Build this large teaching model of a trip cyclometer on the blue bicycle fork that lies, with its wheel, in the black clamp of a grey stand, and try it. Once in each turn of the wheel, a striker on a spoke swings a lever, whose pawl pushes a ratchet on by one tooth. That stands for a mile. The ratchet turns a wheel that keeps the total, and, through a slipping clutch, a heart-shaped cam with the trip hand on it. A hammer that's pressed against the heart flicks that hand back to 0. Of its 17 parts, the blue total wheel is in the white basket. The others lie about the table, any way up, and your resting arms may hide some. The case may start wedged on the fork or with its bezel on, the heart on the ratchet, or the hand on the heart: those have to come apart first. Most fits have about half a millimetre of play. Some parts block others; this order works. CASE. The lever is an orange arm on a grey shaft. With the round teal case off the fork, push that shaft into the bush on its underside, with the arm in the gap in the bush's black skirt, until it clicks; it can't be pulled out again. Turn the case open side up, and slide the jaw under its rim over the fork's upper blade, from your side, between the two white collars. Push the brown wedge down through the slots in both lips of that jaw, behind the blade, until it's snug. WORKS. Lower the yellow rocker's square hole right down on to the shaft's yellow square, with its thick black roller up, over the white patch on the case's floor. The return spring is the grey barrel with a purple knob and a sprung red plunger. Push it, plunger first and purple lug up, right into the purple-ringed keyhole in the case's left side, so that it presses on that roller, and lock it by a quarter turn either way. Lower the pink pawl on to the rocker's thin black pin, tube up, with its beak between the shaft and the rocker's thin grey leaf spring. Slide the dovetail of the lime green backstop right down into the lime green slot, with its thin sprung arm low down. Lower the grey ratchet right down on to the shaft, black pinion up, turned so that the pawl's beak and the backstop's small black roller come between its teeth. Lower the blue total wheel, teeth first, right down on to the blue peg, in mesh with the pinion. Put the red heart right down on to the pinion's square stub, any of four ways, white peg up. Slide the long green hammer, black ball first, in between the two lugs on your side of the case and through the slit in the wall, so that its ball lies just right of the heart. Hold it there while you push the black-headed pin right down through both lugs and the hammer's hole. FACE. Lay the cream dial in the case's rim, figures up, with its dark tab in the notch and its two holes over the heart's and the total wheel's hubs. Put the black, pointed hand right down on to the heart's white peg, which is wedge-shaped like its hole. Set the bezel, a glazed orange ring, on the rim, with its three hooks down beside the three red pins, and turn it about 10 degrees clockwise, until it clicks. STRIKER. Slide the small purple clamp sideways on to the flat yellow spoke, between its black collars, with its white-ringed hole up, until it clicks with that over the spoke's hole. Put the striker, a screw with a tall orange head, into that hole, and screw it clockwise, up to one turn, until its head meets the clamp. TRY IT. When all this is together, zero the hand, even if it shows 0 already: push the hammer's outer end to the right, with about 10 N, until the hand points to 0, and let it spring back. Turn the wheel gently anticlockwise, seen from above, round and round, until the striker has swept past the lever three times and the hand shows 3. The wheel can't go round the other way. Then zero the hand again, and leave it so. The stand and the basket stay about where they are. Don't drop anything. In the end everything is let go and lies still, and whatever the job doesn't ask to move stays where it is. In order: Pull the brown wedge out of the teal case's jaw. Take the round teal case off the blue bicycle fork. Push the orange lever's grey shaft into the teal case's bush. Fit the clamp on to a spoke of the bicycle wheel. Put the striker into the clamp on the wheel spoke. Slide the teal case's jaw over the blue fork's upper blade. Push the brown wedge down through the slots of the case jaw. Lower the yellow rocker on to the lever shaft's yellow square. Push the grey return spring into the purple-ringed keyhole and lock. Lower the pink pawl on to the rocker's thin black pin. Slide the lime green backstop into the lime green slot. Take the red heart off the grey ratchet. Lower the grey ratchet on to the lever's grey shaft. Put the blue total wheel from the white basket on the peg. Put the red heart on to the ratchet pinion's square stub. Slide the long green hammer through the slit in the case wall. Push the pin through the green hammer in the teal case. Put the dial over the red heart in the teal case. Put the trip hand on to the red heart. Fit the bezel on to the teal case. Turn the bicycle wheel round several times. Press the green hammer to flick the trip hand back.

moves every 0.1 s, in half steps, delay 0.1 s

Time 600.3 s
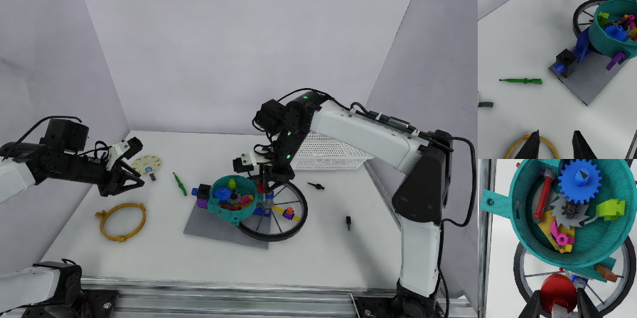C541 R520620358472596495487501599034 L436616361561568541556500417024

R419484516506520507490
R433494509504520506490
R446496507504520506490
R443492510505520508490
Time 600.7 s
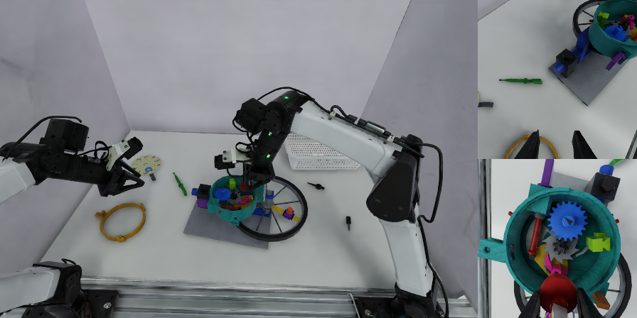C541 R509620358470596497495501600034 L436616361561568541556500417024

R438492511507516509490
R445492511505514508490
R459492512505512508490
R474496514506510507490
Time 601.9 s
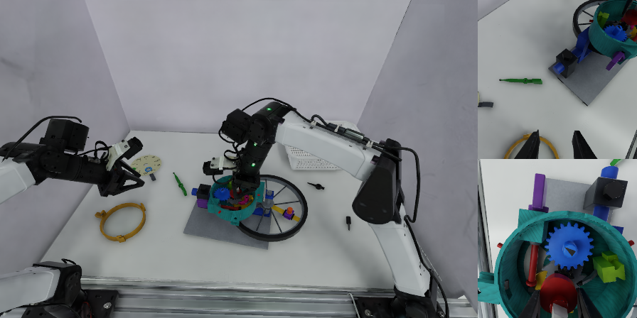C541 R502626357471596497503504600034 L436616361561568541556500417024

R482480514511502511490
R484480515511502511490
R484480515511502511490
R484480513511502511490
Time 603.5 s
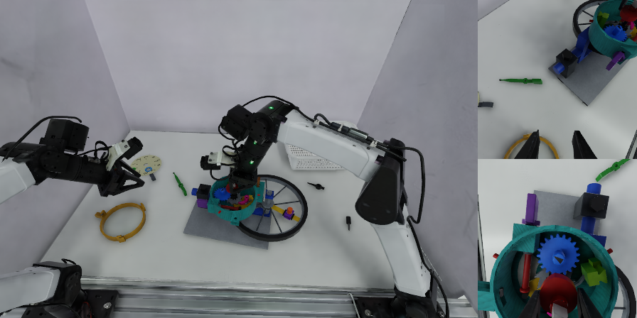C541 R499624359467594503504498600034 L436616361561568541556500417024

R503504497
R503504497
R503504497
R503504497
R503504497
R501502496
R501502496
R500502496
R498502495
R498506495
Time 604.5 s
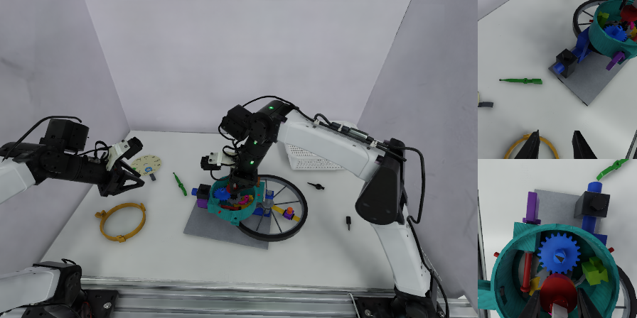C541 R499624359467594503504499600034 L436616361561568541556500417024

R497508497
R497512497
R497516497
R497518497
R494518500
R491516501
R490514503
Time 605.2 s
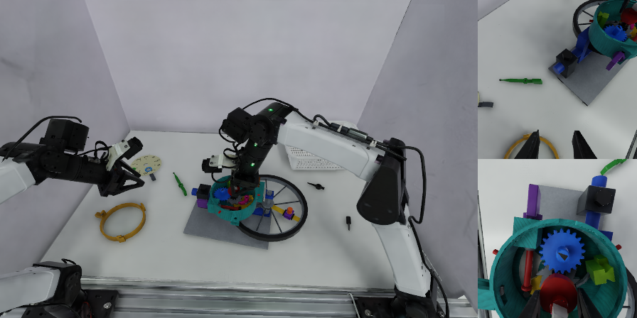C541 R500626358469595502504500600034 L436616361561568541556500417024

R490516503
R490518503
R490522503
R490528505
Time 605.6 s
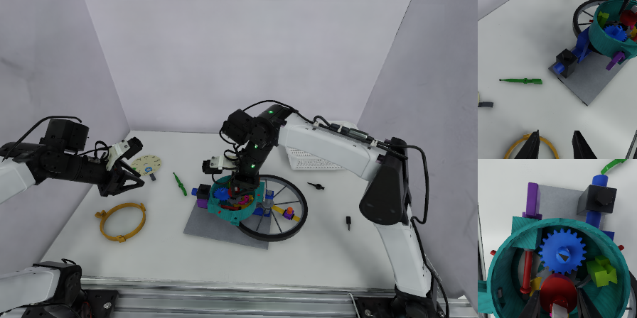C541 R500626358468595502504499600034 L436616361561568541556500417024

R490528503
R490528503
R490528503
R492528503
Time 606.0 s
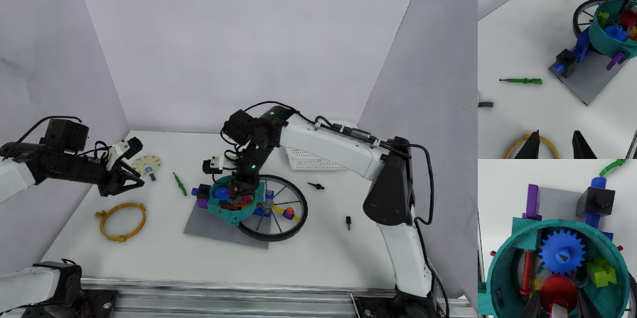C541 R500626358466594503504498600034 L436616361561568541556500417024

R492528503
R493528502
R496528500
R501526498495500496490
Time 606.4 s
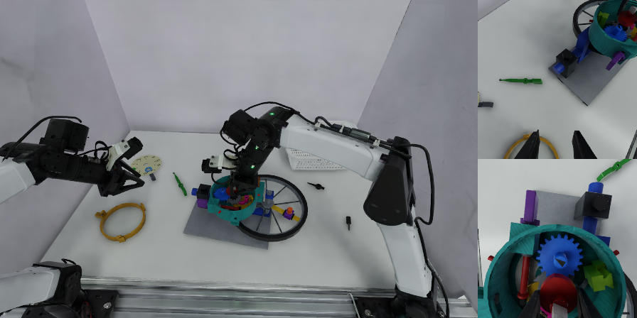C541 R499626359464593504504498600034 L436616361561568541556500417024

R504526500496502494490
R505522504498502493490
R505522504498502493490
R506522502498502493490
R505522504498502493490
R505522504498502493490
R505522504498502493490
R505522504498502493490
R506522502498502493490
R506522502498502495490
R504520501498502495490
R504508501498502495490
R504496501498502495490
R504484501498502495490
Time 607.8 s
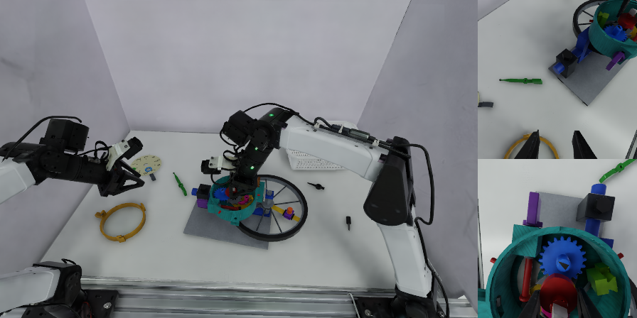C541 R498627359464593503504499600034 L436616361561568541556500417024

R504470501
R504472501
R506472500
R504472500
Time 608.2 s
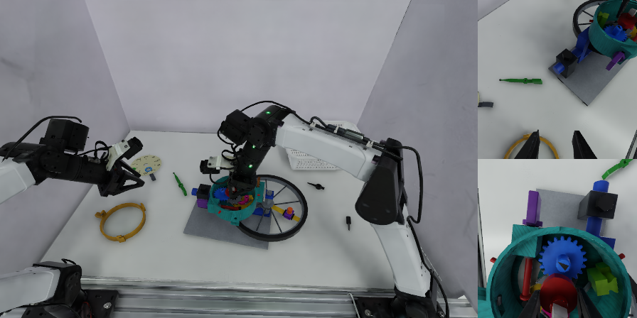C541 R498627359467594501504500600034 L436616361561568541556500417024

R504472501
R504472501
R504472501
R504474501
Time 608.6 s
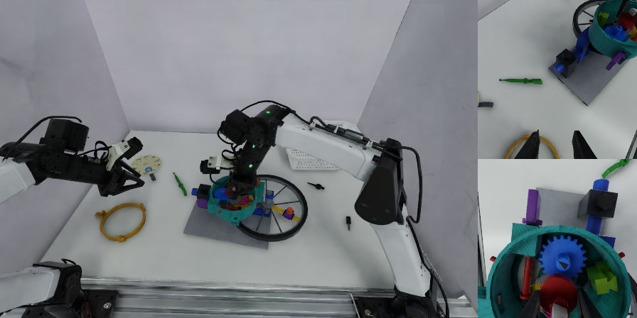C541 R499626359468595501504500600034 L436616361561568541556500417024

R502476501
R500482500
R499484502
R497486501
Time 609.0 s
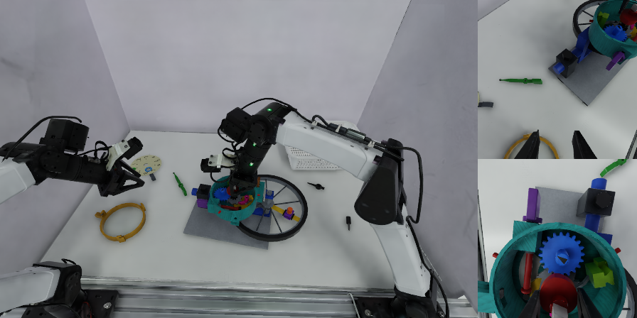C541 R499625359468595502504500600034 L436616361561568541556500417024

R497486501
R497488501
R500490500
R500492500
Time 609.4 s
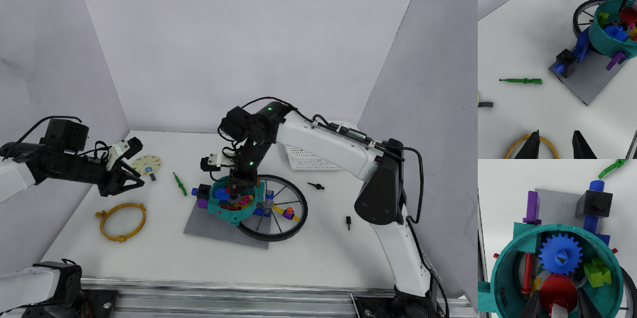C541 R499625359467595502505499600034 L436616361561568541556500417024

R500492500
R500492500
R500492500
R500494500
R500494500
R500494500
R500496500
hold
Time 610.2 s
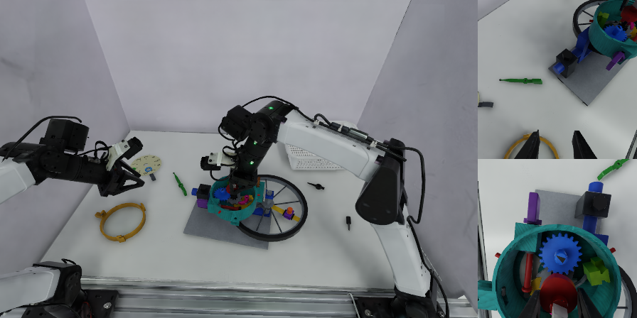C541 R499624359467594502505499600034 L436616361561568541556500417024

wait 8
R499506497
R497510497
R497510497
R498506499
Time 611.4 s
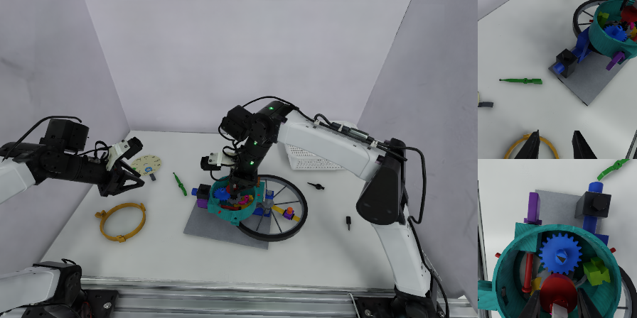C541 R499624359467594502505499600034 L436616361561568541556500417024

hold
hold
hold
hold
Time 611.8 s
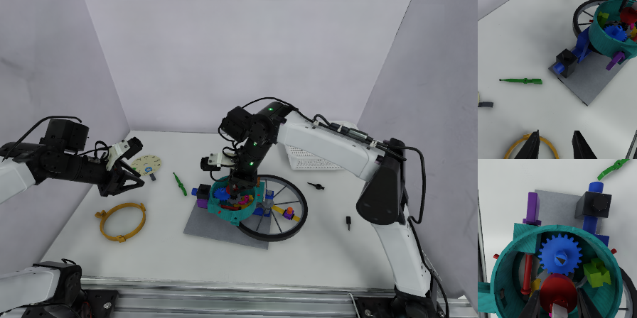C541 R499625359467594503505499600034 L436616361561568541556500417024

R499502497499500502490
hold
hold
R497496501
hold
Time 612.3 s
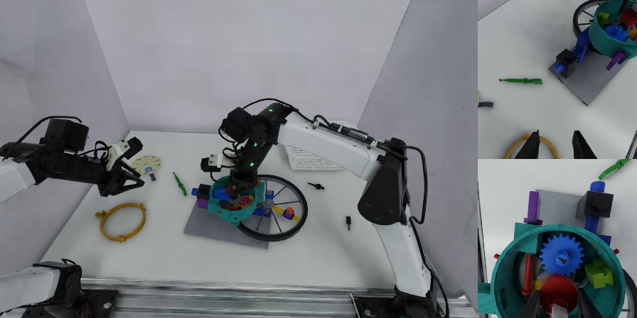C541 R499625359466594502505499600034 L436616361561568541556500417024

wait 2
R500500500
R500502500
hold
R500504500
R501506498
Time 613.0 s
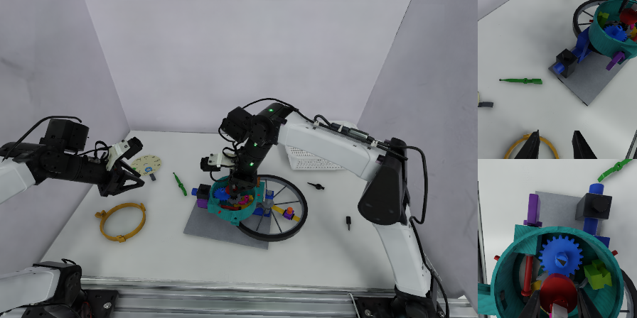C541 R499625359466594502505499600034 L436616361561568541556500417024

R501510498
R500510500
R500510500
R500510500
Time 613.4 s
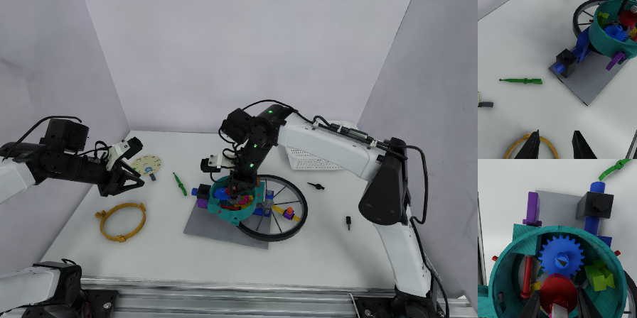C541 R499626359466594502505499600034 L436616361561568541556500417024

R500512500
R502514501
R502516501
R502520501
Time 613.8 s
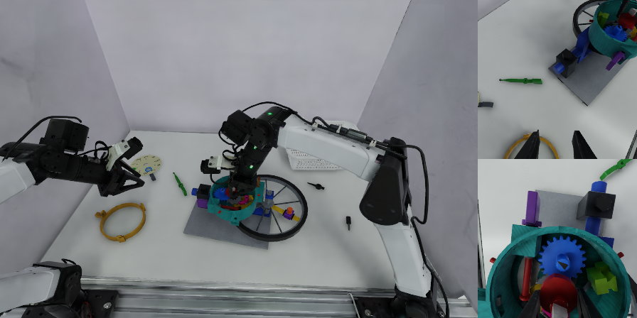C541 R499627359465594502505499600034 L436616361561568541556500417024

R501524503
R501524503
R501524503
R501524503
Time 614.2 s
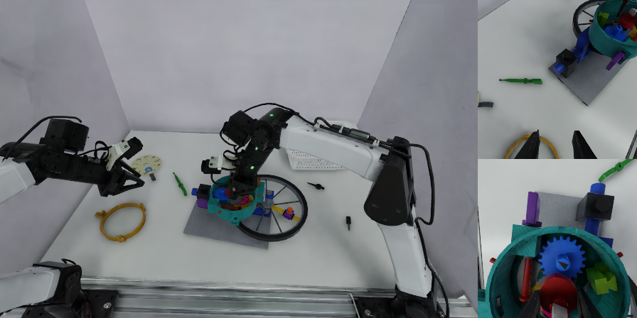C541 R498627359464593503505499600034 L436616361561568541556500417024

R501524503
R501524503
R502524501
R502524501
R502522501
R501522503
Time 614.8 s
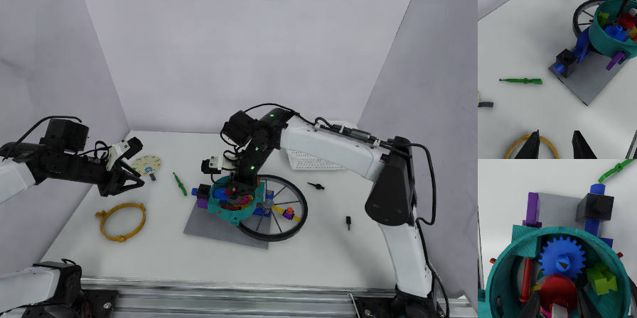C541 R498627359463593503505498600034 L436616361561568541556500417024

R503524503
R502522501
R502522501
R502522501
R502522501
R502522501
R502510501
R502496501
R502484501
R503472499
R503472499
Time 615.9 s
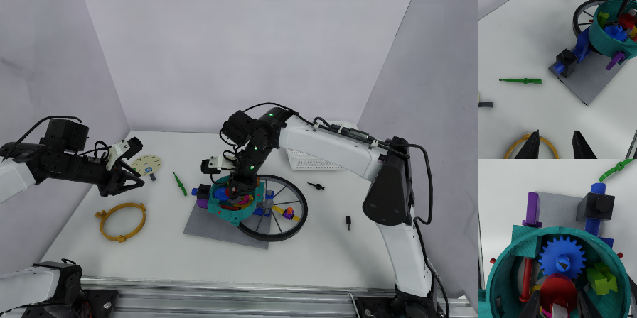C541 R498627359465594502505499600034 L436616361561568541556500417024

R503474499
R503474499
R502474501
R502474501
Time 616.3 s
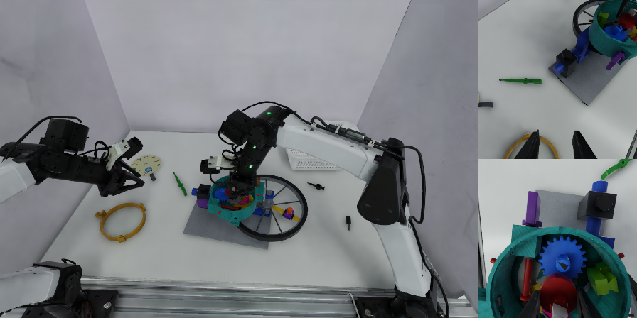C541 R498627359466594501505500600034 L436616361561568541556500417024

R502474501
R503476499
R504482500
R505490498
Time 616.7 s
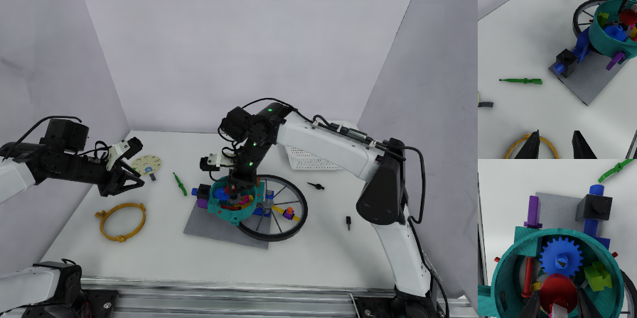C541 R498625359466594502505500600034 L436616361561568541556500417024

R503494499
R500494500
R500494500
R498494499
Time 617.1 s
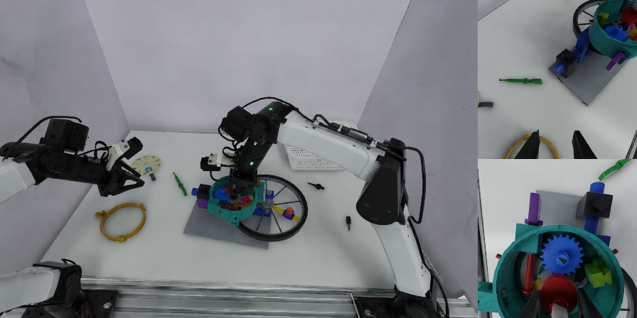C541 R499624359466594502505500600034 L436616361561568541556500417024

R498494499
R497494501
R498494499
R498494499
R498496499
R498496499
R498496499
R499498502501502503490
R500500504
R500502504
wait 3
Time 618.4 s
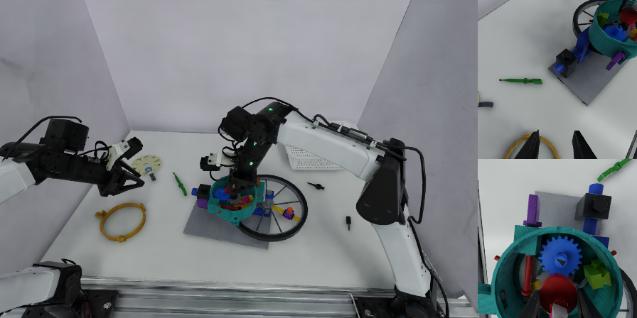C541 R498625359466594502505499600034 L436616361561568541556500417024

hold
hold
R501496503
R499496502
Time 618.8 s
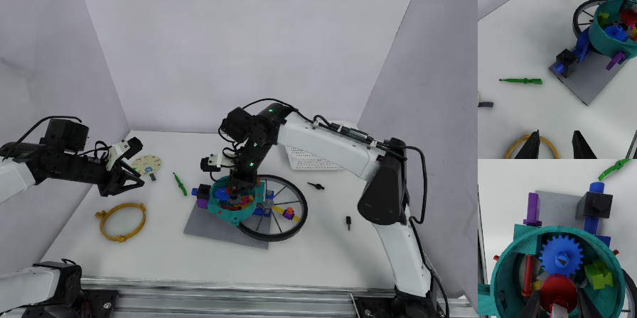C541 R499625359466594502505499600034 L436616361561568541556500417024

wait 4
R500502500
hold
hold
R500506500
R500508500
R500512500
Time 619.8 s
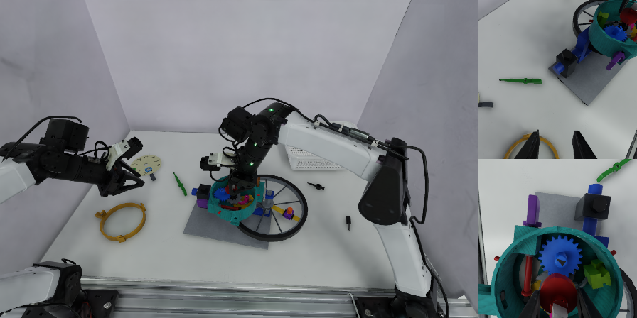C541 R498625359465594503505499600034 L436616361561568541556500417024

R500512500
R500510500
R500508500
R500510500
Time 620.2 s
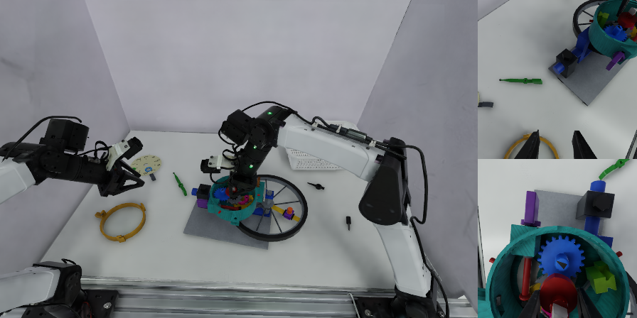C541 R499627359466594502505499600034 L436616361561568541556500417024

R499516497
R499520497
R499526497
R501526498
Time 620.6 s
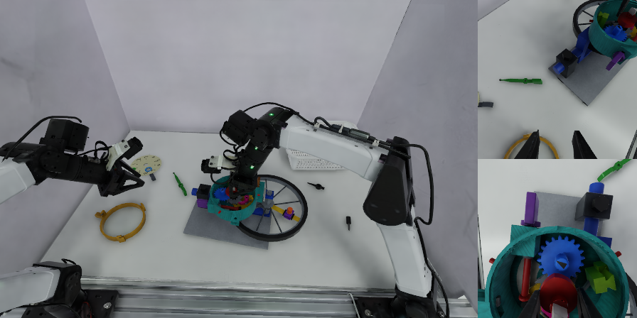C541 R499627359464593503506498600034 L436616361561568541556500417024

R500526500
R500524500
R500524500
R500524500
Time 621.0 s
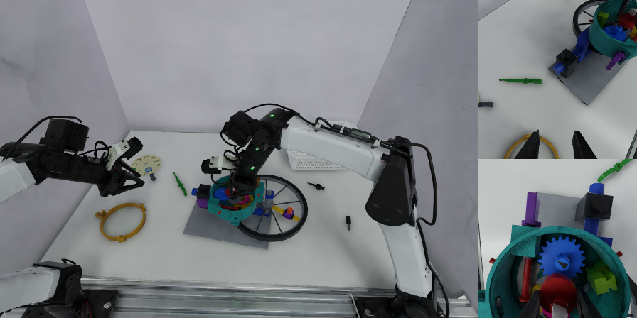C541 R498627359463593504506498600034 L436616361561568541556500417024

R500524500
R500524500
R500522500
R500522500
R500522500
R500522500
R500522500
R500522500
R500510500
R500496500
R500484500
R501472498
R501472498
R503474499
R504482495
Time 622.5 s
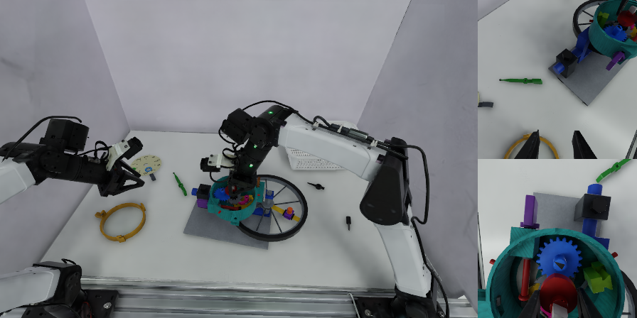C541 R498625359464593504506498600034 L436616361561568541556500417024

R504486495
R504486495
R503486497
R501488496
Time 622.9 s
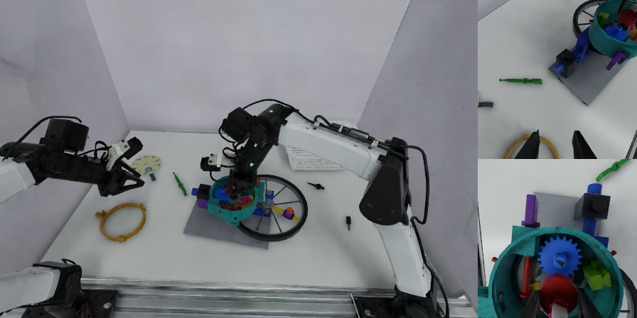C541 R498625359465594503506499600034 L436616361561568541556500417024

R501492496
hold
hold
hold
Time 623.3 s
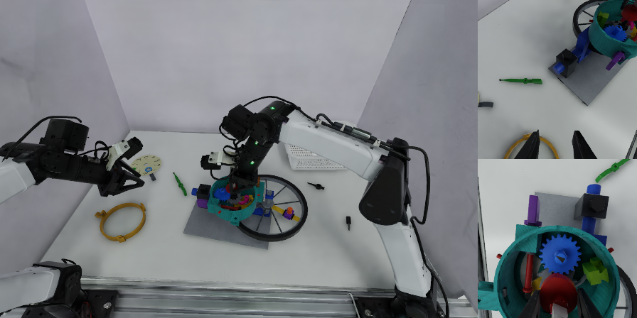C541 R499623359466594503506499600034 L436616361561568541556500417024

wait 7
R498502499
R498506499
R498506499
R498506499
R499506497
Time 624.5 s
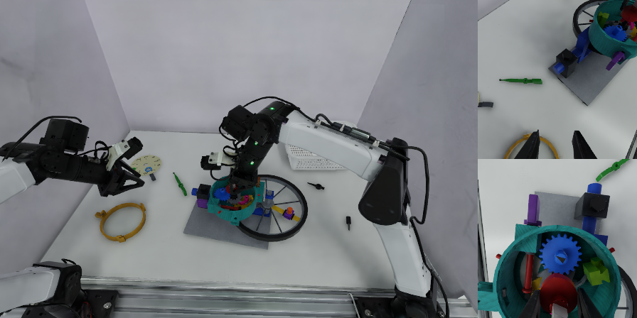C541 R499624359466594503506499600034 L436616361561568541556500417024

R499506497
R501506498
R501500498
hold
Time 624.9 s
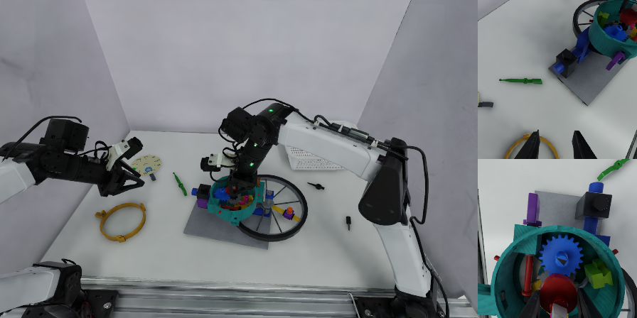C541 R499625359466594503506499600034 L436616361561568541556500417024

R500492500
R500492500
R501492498
R501492498
R501492498
R501492498
R501494498
R503496499
R503498499501500503490
R500498500
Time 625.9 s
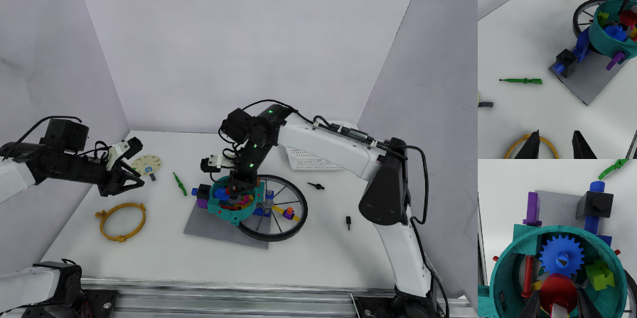C541 R499626358466594502506500600034 L436616361561568541556500417024

R499500502
R497502503
R499506504
R499506504
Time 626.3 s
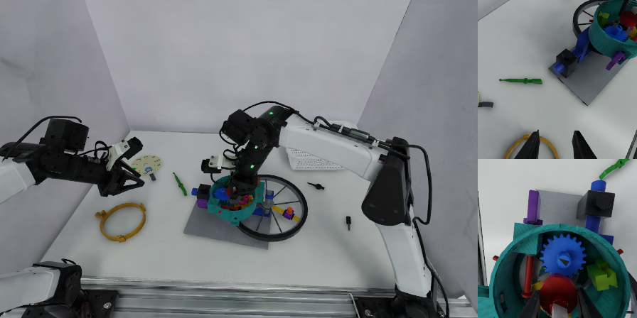C541 R499626358465594502506499600034 L436616361561568541556500417024

R499508504
R500514504
R500520504
R502524505
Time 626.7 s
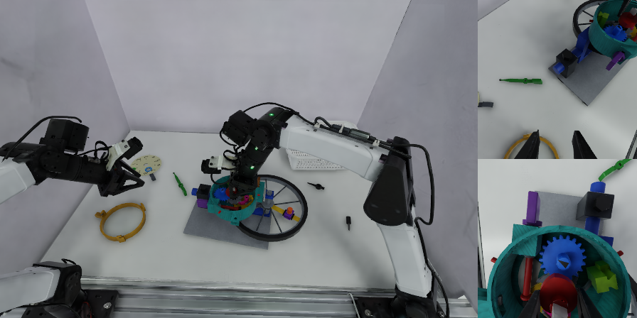C541 R498627358464593503506499600034 L436616361561568541556500417024

R502520505
R502520505
R503520503
R503520503
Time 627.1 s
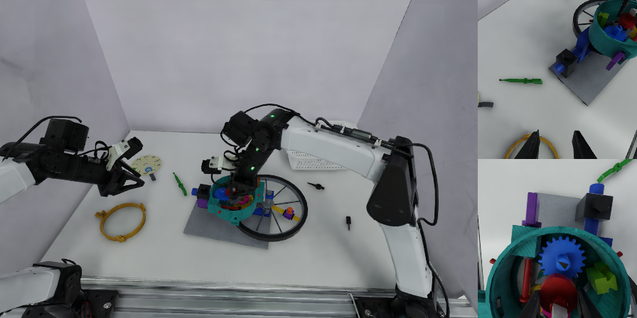C541 R498627358463593504506498600034 L436616361561568541556500417024

R502520505
R503520503
R503520503
R502520501
R502520501
R500518500
R500518500
R500520500
R500518500
R502518501
R500518500
R500518500
R500518500
R502518501
R502504501
R501492498
R501480498
R501468498
R503468499
R503468499
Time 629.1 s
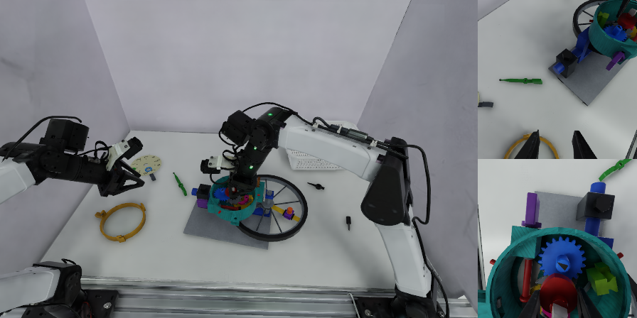C541 R498627359465594502506500600034 L436616361561568541556500417024

R503470499
R503468499
R504468500
R504468500
